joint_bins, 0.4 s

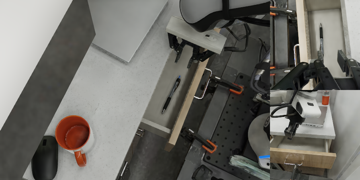R joints -12 -13 -11 -160 26 133 48, 324 -63 204, -1 40 -92, 100 -2 -2, 29. Camera 294 311 1058, 13 -27 -95, -90 -43 0

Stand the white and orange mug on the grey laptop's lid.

135 118 163 136 132 128 188 96
